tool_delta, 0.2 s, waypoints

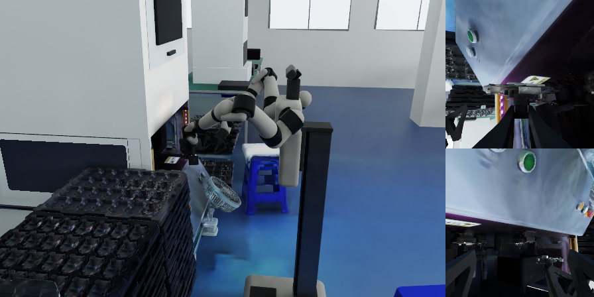R -70 718 1948, -60 61 -53, 66 -1 -75, 88. L -170 675 1768, -26 77 58, -95 -9 -30, 13. Camera 782, 0 34 94, 100 0 0

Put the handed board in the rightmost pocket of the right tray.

R476524510492497495502 L497477499504501507487
